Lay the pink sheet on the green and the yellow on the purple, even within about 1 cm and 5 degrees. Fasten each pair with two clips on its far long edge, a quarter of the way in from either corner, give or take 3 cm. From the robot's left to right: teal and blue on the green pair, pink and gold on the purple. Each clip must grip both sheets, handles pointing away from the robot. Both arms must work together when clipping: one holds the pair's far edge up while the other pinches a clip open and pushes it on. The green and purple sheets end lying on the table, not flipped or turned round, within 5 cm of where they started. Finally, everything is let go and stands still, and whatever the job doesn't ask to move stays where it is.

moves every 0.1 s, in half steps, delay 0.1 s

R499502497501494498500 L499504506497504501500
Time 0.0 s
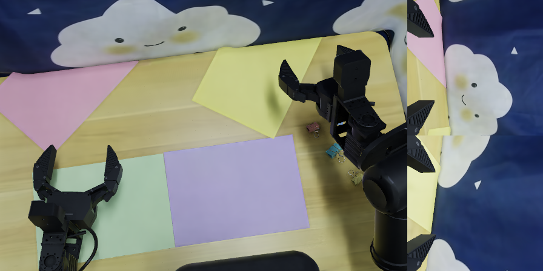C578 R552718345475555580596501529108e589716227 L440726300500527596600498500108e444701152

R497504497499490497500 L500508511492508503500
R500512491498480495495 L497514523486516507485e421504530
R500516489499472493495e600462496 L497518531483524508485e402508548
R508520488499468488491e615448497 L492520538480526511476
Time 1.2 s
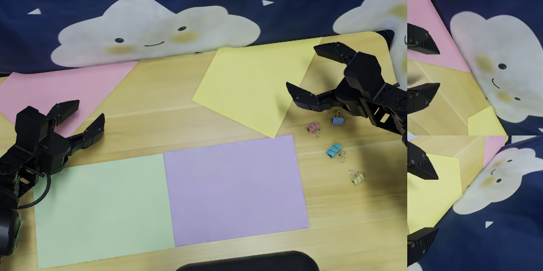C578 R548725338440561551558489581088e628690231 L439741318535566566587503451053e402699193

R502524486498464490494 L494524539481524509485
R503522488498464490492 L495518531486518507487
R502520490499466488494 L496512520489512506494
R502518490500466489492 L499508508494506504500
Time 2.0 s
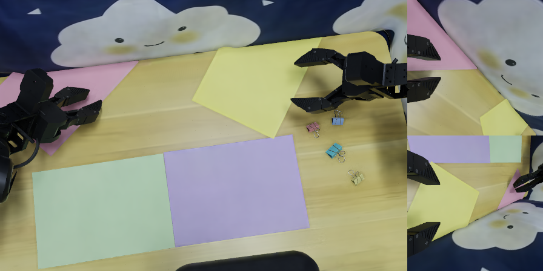C578 R547732331431570514507486599071e633679243 L438745325541577550577500436033e395693213

R499514493501466492494
R497514492501464492492
R496514494500464491494
R494512493499466493492
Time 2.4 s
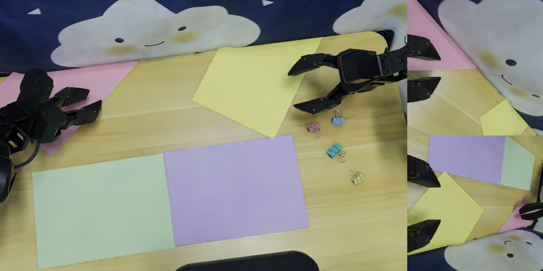C578 R547736328434575496479487597062e629681250 L438745325541577550577500436033e395693213

R494512493501466494494
R496514494501466492492
R494514493500466491494
R494512493499464493492
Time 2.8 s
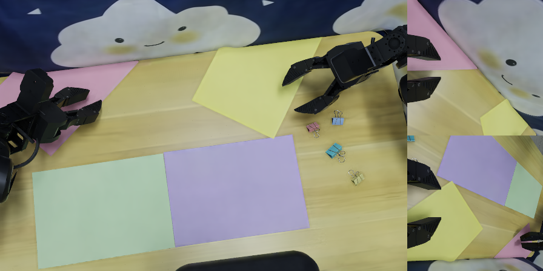C578 R547739325442579479454489588053e622683259 L438746325541577549577500436033e395692213

R494512493499464493494
R494514493500466491492e467484551
R494514493501466492494e469476550
R500514491500466491492
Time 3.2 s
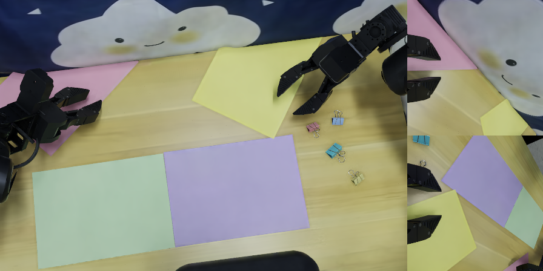C578 R546742323454582465432493573045e613684268 L438746325541577549577500436033e395692213

R497512492499470493494
R495508496500478496500
R497508497501478494494e477478531
R499510493501474494495e477466538
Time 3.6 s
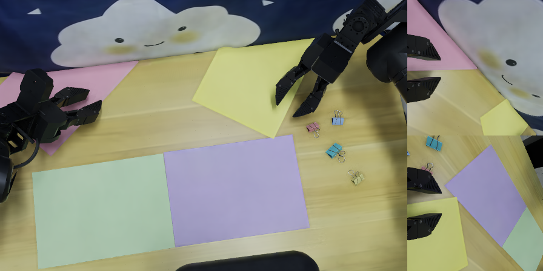C578 R546744320466583457418497557038e606682275 L438746325541577549577500436033e395692213

R502508496501480494500
R501506498500488496500
R499504497500488496500
R500504500499492497500
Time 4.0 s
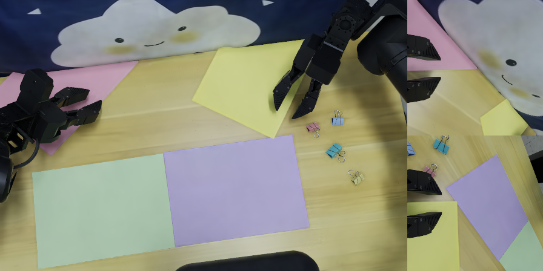C578 R546746319475584453411499546034e602678280 L438746325541577549577500436033e395692213

R499500502
hold
hold
hold
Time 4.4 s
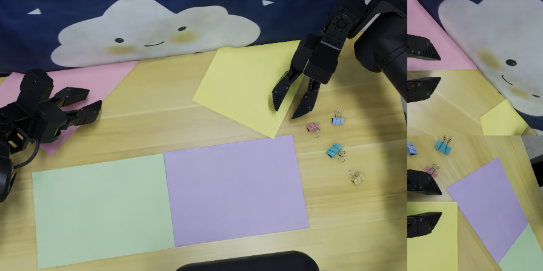C578 R546746319476585452410500544034e601677281 L438746325541577549577500436033e395693213

R500504500 L497504501500498500500
R498510499 L497510501
R498512499 L499514502501496498500
R497514501e498482510 L501512503
R500516500e499478513 L503512499
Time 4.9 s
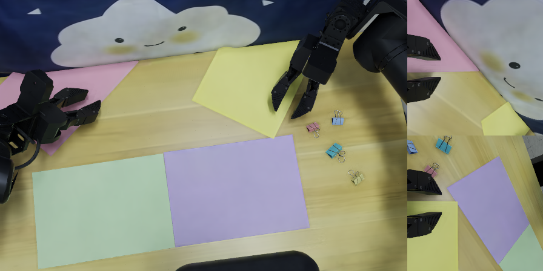C578 R545747319476584452410499544034e600677282 L437748325540577550578500438033e396693212

R510514502 L502512501
R507514503 L503514499
R502514501 L503514499
R498516499e495488507 L504514500
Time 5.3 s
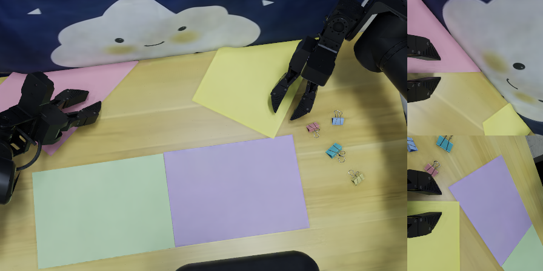C578 R545750320477585452410500544034e599675283 L437750326540576551579500438033e396694212

R501516498e496486509 L504514500
R506514501 L504516500
R502514501 L503516499
R500514500 L505516498
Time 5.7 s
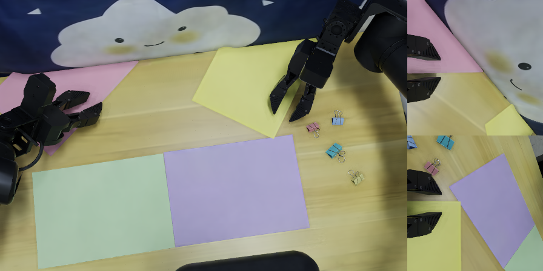C578 R545753320477584452410500544034e597673285 L437753326540576551579500438033e397695212

R501516498 L504514500
R499518497e490494507 L503516497
R500500500 L500500500
R500500500500500500500 L500500500500500500500
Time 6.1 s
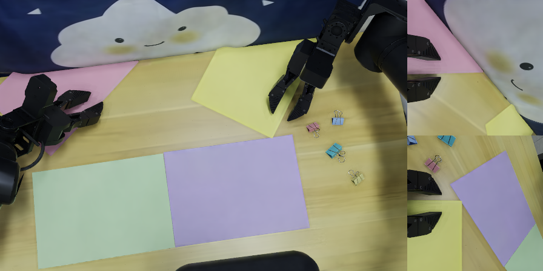C578 R545754320475584452410499544033e596673285 L437753326540576552578501438033e397695211

hold
hold
hold
hold
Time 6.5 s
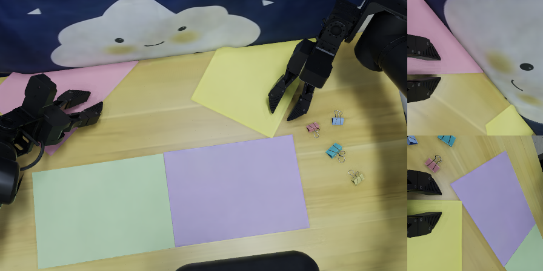C578 R545754320475584452410498544033e596672286 L437753326540576552579501438033e397695212

R501502498500500500491 L501500498500500500491
R501500498500500500491 L501498498500500500491
R501500498500500500469 L503500499500500500469
R503500499500500500473 L503500499500500500473
R504502500499500497483 L501502498498500499484
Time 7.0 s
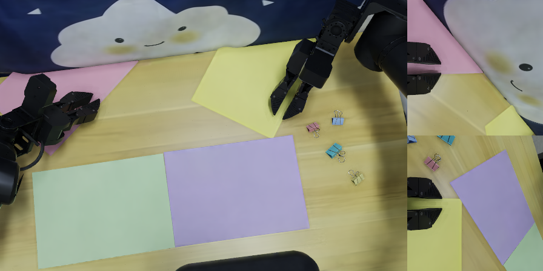C578 R544753320474584453410497544013e596672286 L437753327539576552579502438013e397695211

R501502498499500497492 L501502498498500499492
R501502498500500500492 L501502498500500500492
R501502498500500500492 L501500498500500500492
R499492497 L501492498
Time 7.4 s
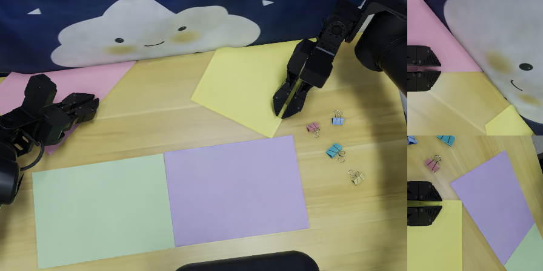C578 R544753320474584452410498544009e596672286 L437753327539576552579502438009e397695211

R497484497 L499482497
R479462493500506500492 L497460492500506500492
R463442490501510498492e549448498 L494442489500510500492
R447432481503512499492e549440498 L489432484502512501492
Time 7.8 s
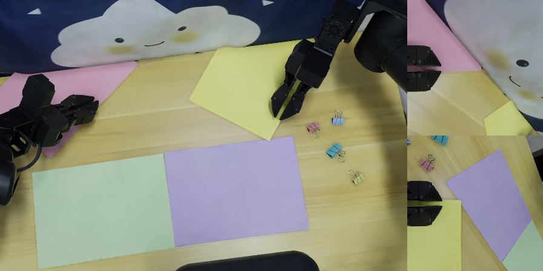C578 R542750319474584452412500548009e601669285 L437749324541577549577500436009e395693211

R441430476501514498492 L487430479502514501492
R432430472500516500492 L486432476502514501492
R426432474501518498492 L489434475502516501492
R432442476501516498492 L490444478502516501492
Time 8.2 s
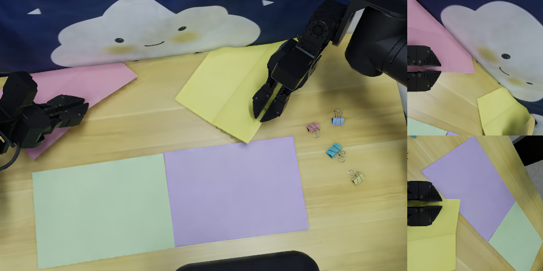C578 R529737314470584456419502559009e608660284 L435737319546577544570499429009e390685209

R435450480502514501492 L490454483504514502492
R442456483500514500492 L494462484502512501492
R444458477500518500492 L498464475502516501492
R440460473500522500492 L499464467503520499492
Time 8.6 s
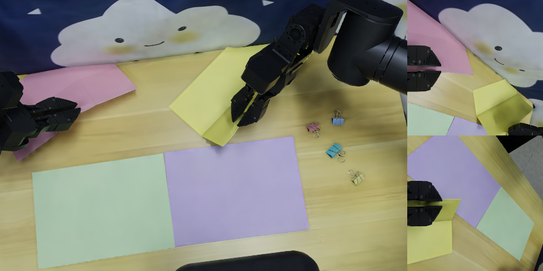C578 R517729309466585459428504569009e609656284 L434729314550577539562499422009e386678207

R455468473499516502492 L501474474503514499492
R464476467500520500492e510500493 L508484462502516501492
R464482453498528499492 L518486440502524501492
R474484460499516502492 L512490457502516501492
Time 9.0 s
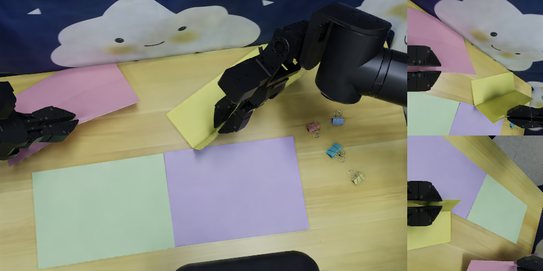C578 R508725303460585465441506581009e610654284 L435724305556576533551499414009e384673203

R482490461500516500492 L512494457502514501492
R480492456498526499492 L520492441502522501492
R484490453497518501492 L516496450502518501492
R486492457497518501492 L517496451502516501492
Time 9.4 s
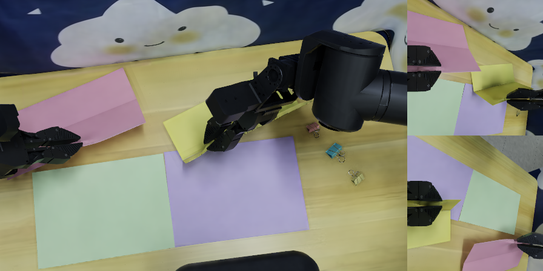C578 R503724295455585471455507589009e612655283 L438724294559577525540499408009e383671196

R489494451498526499492 L520494439503520499492
R489494451500520500492 L520494445503518499492
R495492458499516502492 L515496456502514501492
R498494466497514501492 L513496460502514501492
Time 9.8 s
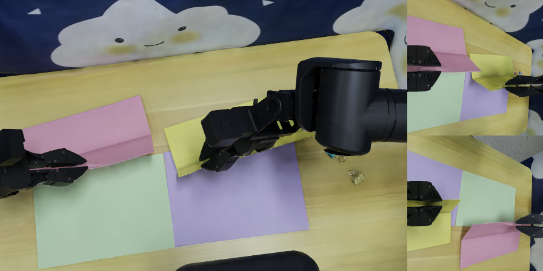C578 R501724286452584477470508595009e612657282 L441724283562577518528499404009e386674189

R498494471500512500492 L512496464503512499492
R497494477500510500492e498520495 L510496474503508499492
R496494479499506502492e498520495 L509496480502506501492
R494494484499504502492 L506496485502506501492
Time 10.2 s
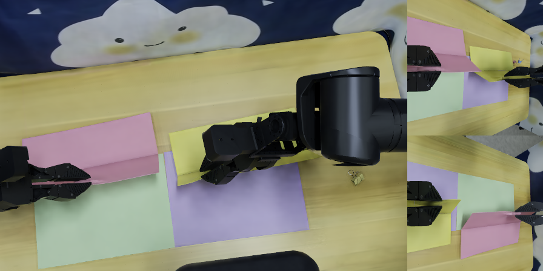C578 R502724281450585481479509597009e613660281 L444724276563576513522499402009e387675185

R498496486499504502492 L505496489
R497494488499504502492 L503496488502504501492
R499496488500504500492 L504496486502506501492
R498496490502506501492 L505496489502506501492
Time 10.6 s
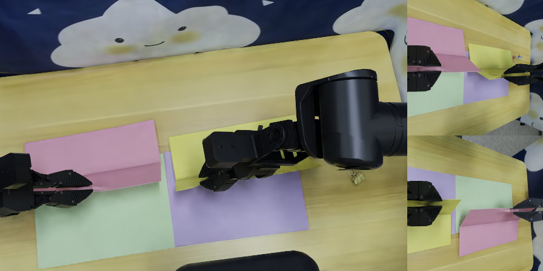C578 R501724278449584482482510598009e613662281 L445724273563577511519499402009e388676183

R497494488 L505496489
R498494490 L502496495
R499496497
L501496503
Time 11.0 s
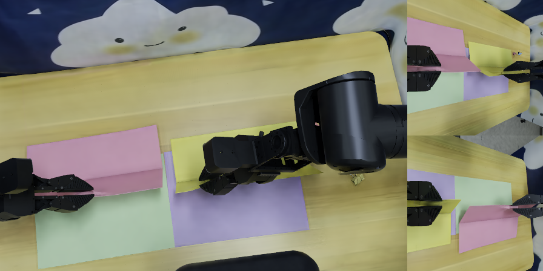C578 R501724277449584484484509598009e613663280 L445724271564577510517499401009e389676182

R498496499 L501496503
R498496499 L499496502
R497496501
hold
hold
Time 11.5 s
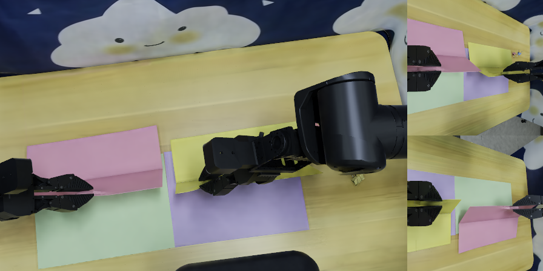C578 R501723277449584484484509598009e612663280 L445723271563577510517500401009e389676182

hold
R494498484498502499492 L506500481502502501492
R487498466 L512500464
R485508450498502499492 L516506444
R487518442 L518510434501502498492
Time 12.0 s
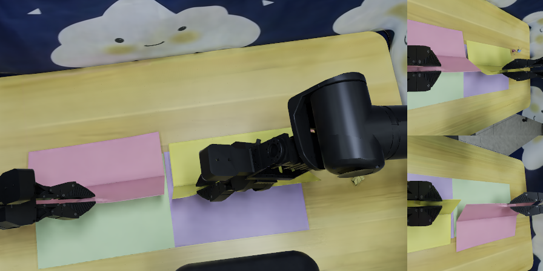C578 R499723273449584485486510599009e610664281 L447723266563577511516501401009e391677177

R490518448 L517510442
R499530449 L511524450
R504544447 L509540449
R509542451 L510538454
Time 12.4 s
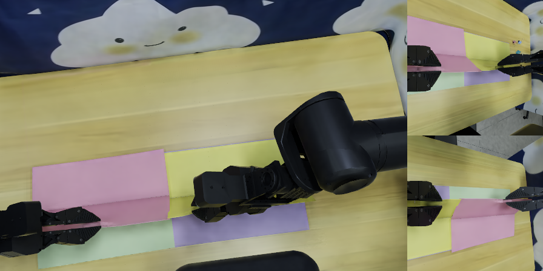C578 R498728263448584485487509599009e608669281 L449727255563577511515502401009e399679165

R510544454 L511542455
R508550458 L510550454
R509540460 L508540462
R508542468500500500492 L508542468
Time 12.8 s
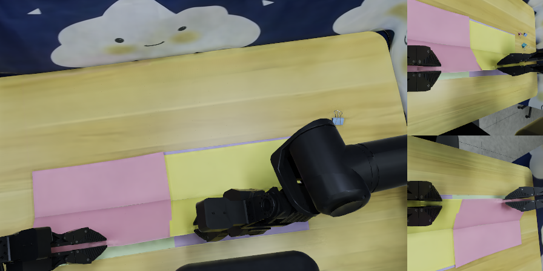C578 R499736255449584484486510599009e609675277 L451736246563577511515502401009e405678157

R506552472 L508554468
R508554468500500500492 L509556471
R506550476501500498492 L507550479
R505536485 L506536487
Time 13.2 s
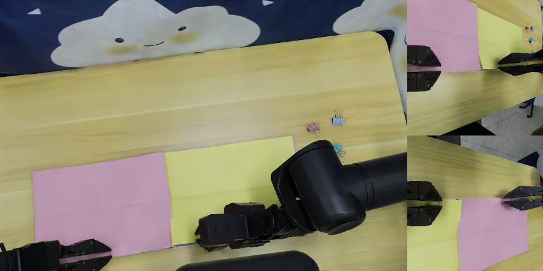C578 R499746251448584487486507599009e611680273 L451746241563577511515502401009e407677154

R504526491500500500492 L504526491
R502514496502500501517 L502512496498502499517
R502506495500500500517 L503504499498502499517
R502500496500500500514 L502500501500500500513
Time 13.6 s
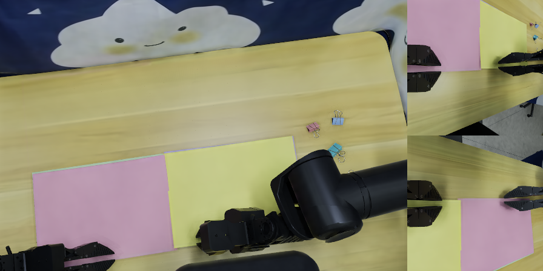C578 R500750249448584487486506599014e611681272 L452750240564577510515501401015e407678154

R502500496498500499506 L500498500500500500505
R508486501 L498484504
R513472510501498498500 L499470508
R529462528504492495500 L503458517499494497500
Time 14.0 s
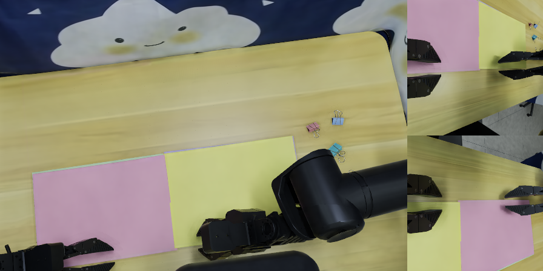C578 R501748249448585486486508599024e612680272 L452748240564576510514501401024e407678154

R544462539505484493500 L505452524497492497500
R539470539505488493500 L504462521497494497500
R542482543508486492508 L508474527497490497500
R554486541507478490508 L513482534494484493500
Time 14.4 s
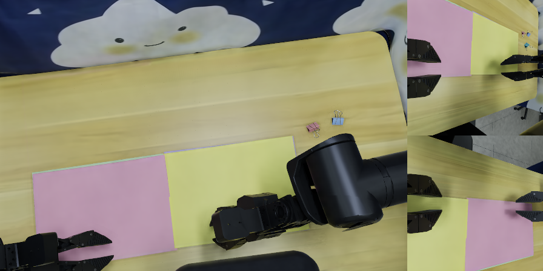C578 R508742254454587483476506597025e616671274 L453741244565575511520498402024e406678155

R559488546507480490506 L515482535493484490500
R557490545507480490520 L516486533493482490506
R559494544508478488519 L517486536492480492506
R556494542508480488513 L520486535492482492505
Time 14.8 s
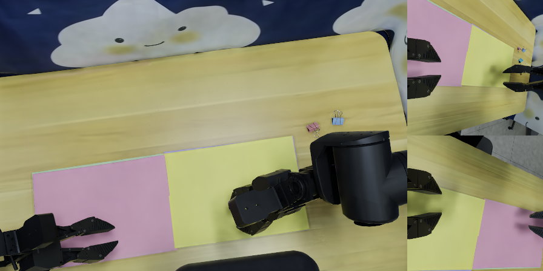C578 R520740263463591480461505592041e623661272 L455737252568572516532491406026e406682158

R557496543507480490505 L519486537493484490505
R560498546509478491500 L519488537491482490500
R561502545509482489500 L517488536493482490500
R560502542509482489500 L517486536493482490500
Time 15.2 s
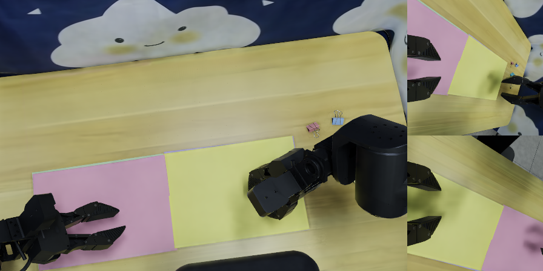C578 R531739271473594480446503584050e628654268 L459735259570568521544483412032e406686162

R559502544509480491500 L517486536493482490500
R557502543509482491500 L517486536493484490500
R559504546509482491500 L519486537493482490505
R560504546509480491500 L518486539493480490505
